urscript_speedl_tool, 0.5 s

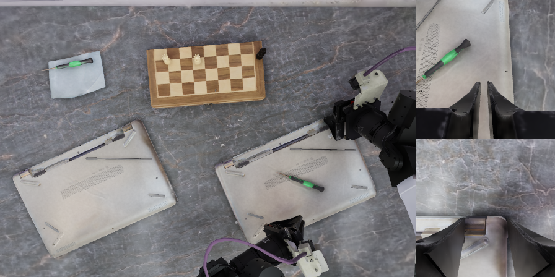R 321 715 35, -28 82 50, 93 9 37, 52. L 214 662 -215, 85 34 40, 43 0 -90, 8. Camera 739, 0 100 -3, 100 0 0

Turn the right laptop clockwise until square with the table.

speedl(in_tool([-0.024, 0.027, -0.022, -0.14, 0.03, 0.20]), a=5) # right
rq_move(224) # right
speedl(in_tool([0.000, 0.000, 0.000, 0.00, 0.00, 0.00]), a=5) # left
rq_move(234) # left
